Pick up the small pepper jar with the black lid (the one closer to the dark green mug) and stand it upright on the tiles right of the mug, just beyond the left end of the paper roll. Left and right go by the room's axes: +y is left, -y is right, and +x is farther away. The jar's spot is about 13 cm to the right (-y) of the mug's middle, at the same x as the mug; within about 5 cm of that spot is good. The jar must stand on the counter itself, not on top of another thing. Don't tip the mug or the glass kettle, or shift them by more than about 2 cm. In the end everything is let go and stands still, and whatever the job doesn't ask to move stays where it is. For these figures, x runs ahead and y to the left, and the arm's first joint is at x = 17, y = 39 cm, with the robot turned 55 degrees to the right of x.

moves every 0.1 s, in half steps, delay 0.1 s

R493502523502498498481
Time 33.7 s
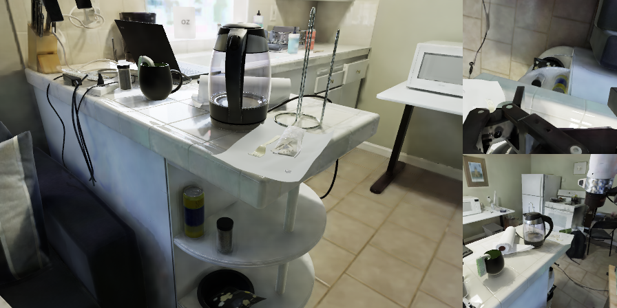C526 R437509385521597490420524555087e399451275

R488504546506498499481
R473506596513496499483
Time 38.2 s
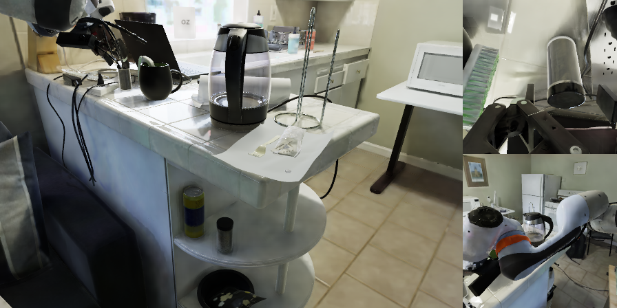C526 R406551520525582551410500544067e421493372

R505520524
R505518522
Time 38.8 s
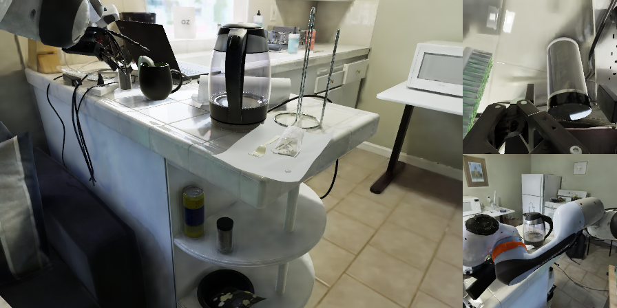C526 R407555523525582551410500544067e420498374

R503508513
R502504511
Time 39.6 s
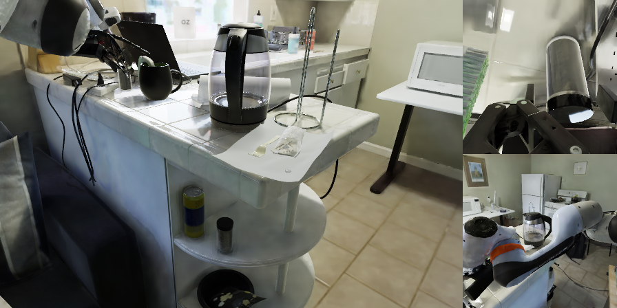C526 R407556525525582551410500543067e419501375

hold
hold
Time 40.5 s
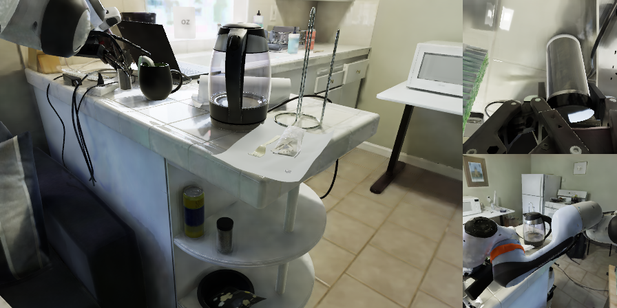C526 R407556525525582552410500543042e419501375

R500500498500502500460
R500500498500502502460
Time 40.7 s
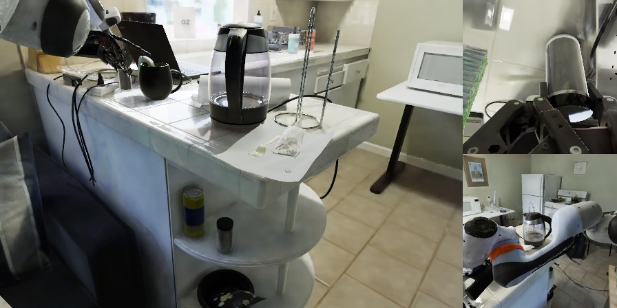C526 R407556525525582552410500543042e419501375

R500500498500502502460
hold
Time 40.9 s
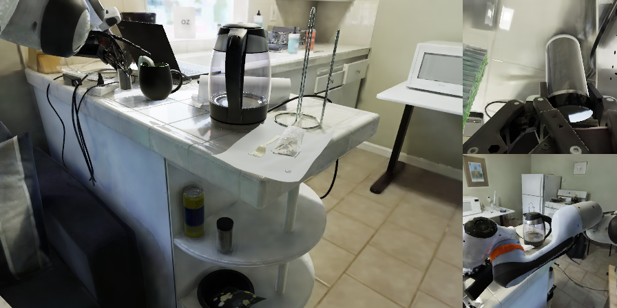C526 R407556525525582552410500543042e419501375

hold
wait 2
R500482498500500500490
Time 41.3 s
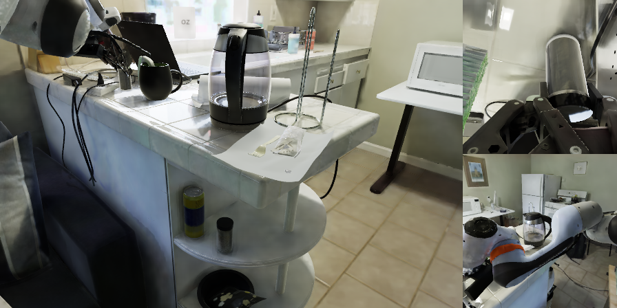C526 R407556525525582552410500543042e419501375

R502466498500498500490
R512432503500494500490
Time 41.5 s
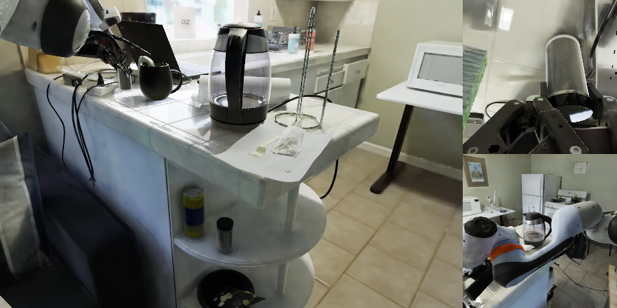C526 R408556525525582552410499544042e419501375

R520402504498490500490
R548386504497486497490
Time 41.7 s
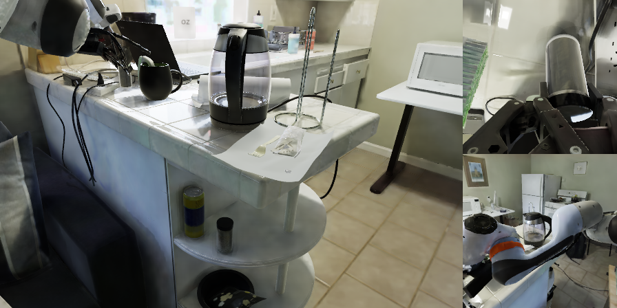C526 R408551526524581553410498543042e419501375

R573382504495484497490
R602406500494484499490
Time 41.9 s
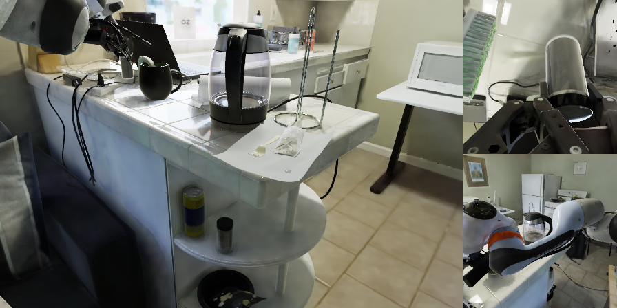C526 R412541527523581554409499541042e419500375

R623430498494482499490
R637462493496482499490
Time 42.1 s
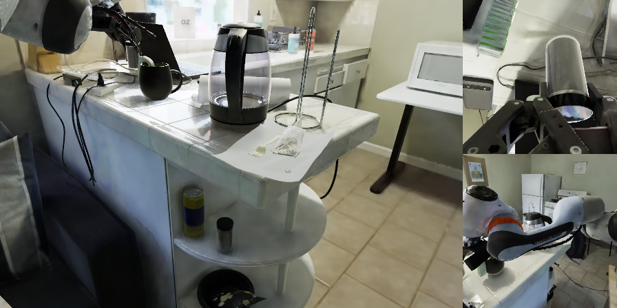C526 R421535528521581554408499538042e422499375

R640480486496482499490
R637490483496480499490
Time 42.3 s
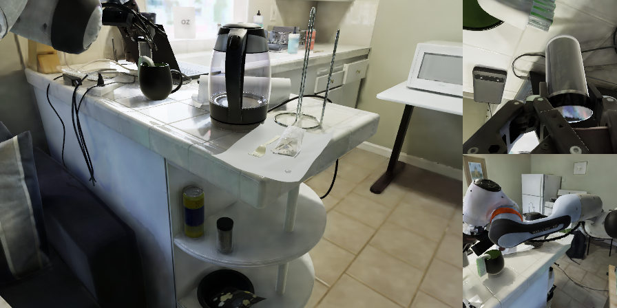C526 R433533528520582554407499536042e427499374

R631494480498478498490
R626496476498478498490
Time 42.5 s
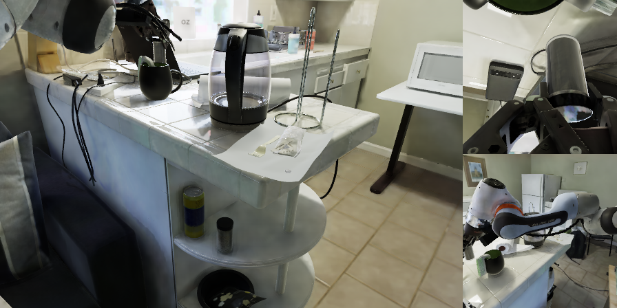C526 R445534527518582554406499533042e433498373

R621498471498478498490
R617510468498478498490
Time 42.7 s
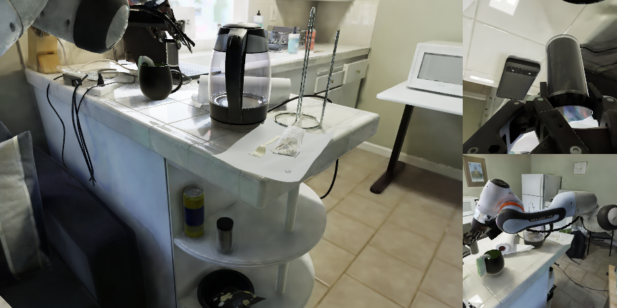C526 R456534526517582555405499530042e439497372

R613522470498478498490
R586542474498478498490
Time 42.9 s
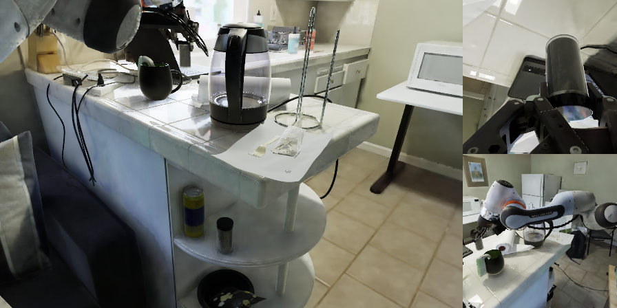C526 R467536524515582555404499527042e444497370

R558558480500480498490
R523560489500482498490
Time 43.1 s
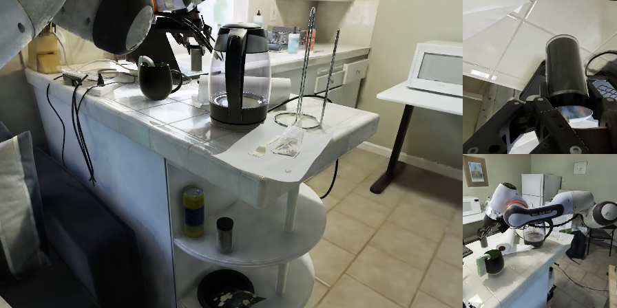C526 R474540522514582555403500524042e448497369

R499556496502484500490
R486540499502486500490
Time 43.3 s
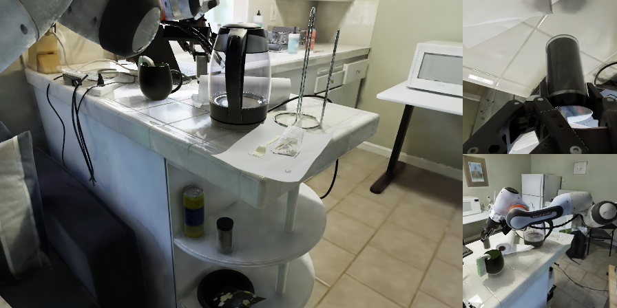C526 R476546521513583555403500522042e450497368

R484524500502488500490
R487506501502488498490
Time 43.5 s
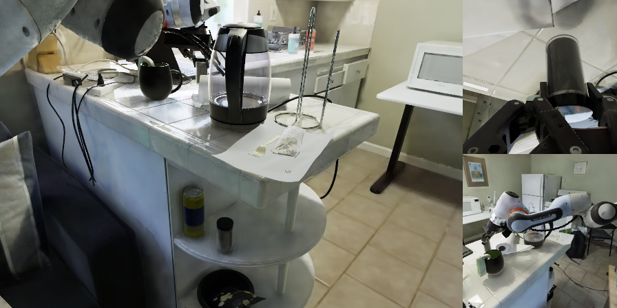C526 R475549521512583555402500521042e451498368

R492496500502490498490
R494490501502490498490
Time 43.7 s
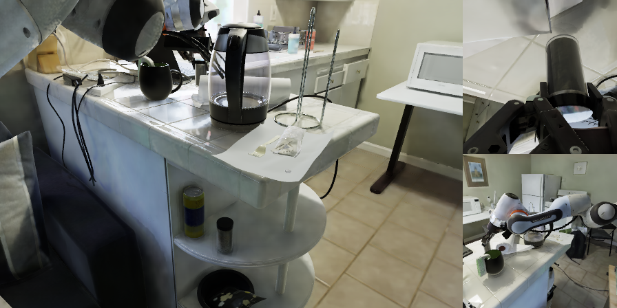C526 R475550521511583555402500521042e451498368

R494490501502492498490
R494490501502492498490
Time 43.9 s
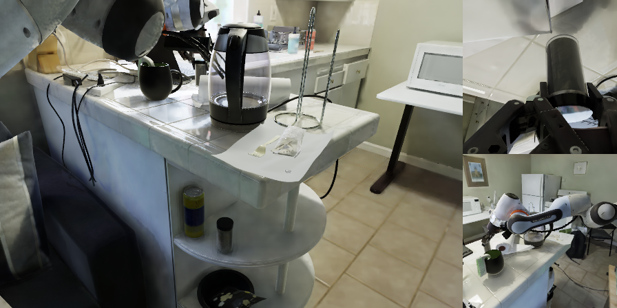C526 R475550521511583555402500520042e451498368

R494490501502492498490
R494492499502494500490
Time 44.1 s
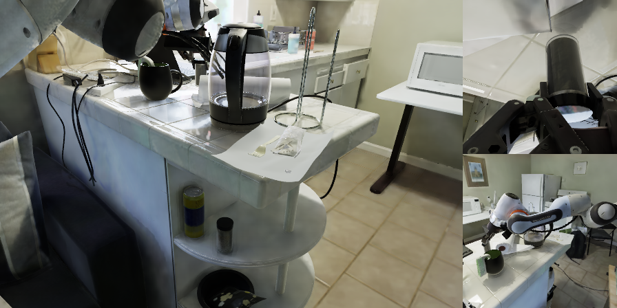C526 R475549521511583555402500519042e451498368

R497496497
hold
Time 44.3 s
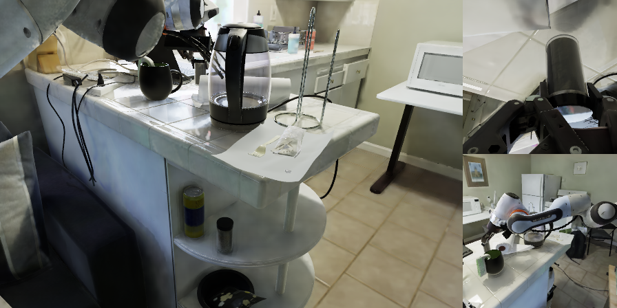C526 R475549521510582556402500518042e452498368

hold
hold
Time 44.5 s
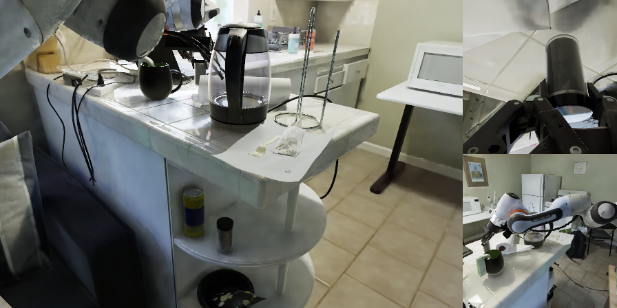C526 R475549521509582556401499517042e452498367

R498496498
R498496498
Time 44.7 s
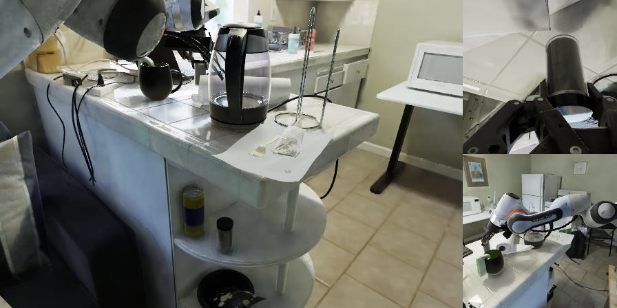C526 R474549521509582556401500517042e452498367

hold
hold
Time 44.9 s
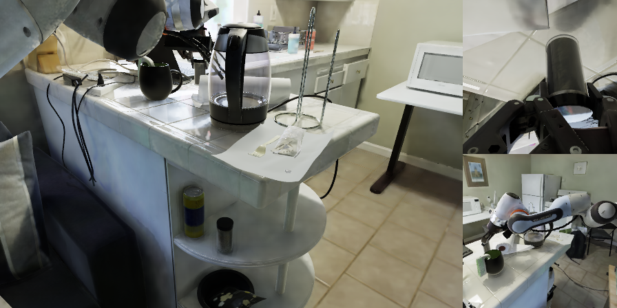C526 R474549521509582556401500517042e452497367

hold
hold
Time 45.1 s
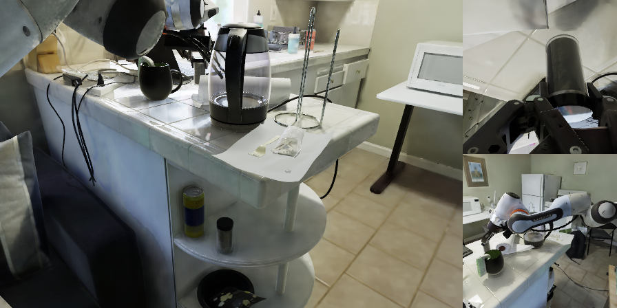C526 R474549521509582556401500517042e452497367

hold
R502516500
R502532500
R502538500
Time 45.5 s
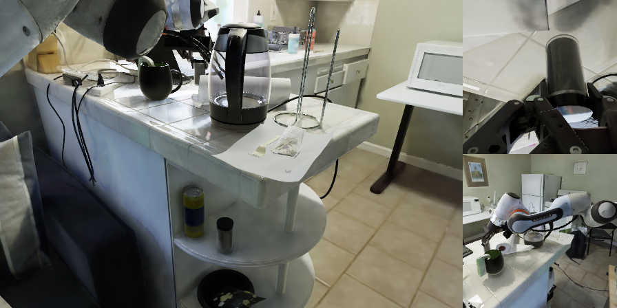C526 R474550521509583556401500517042e452497367

R503540503
R503532507
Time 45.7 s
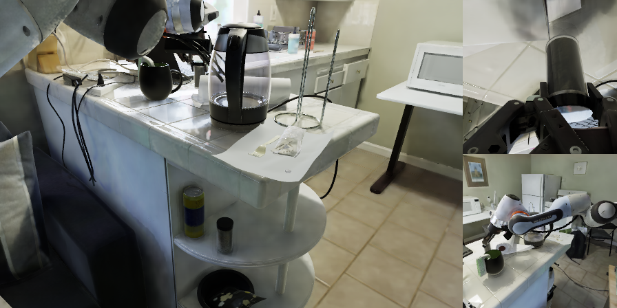C526 R474553520509583555401500516042e452497367

R502526509
R502516511
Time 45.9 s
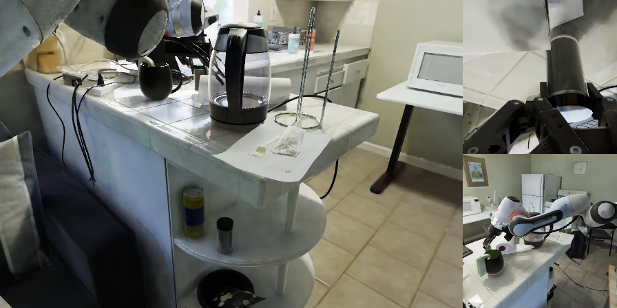C526 R474554520509583555401500516042e453497367

R500510510
R502508511
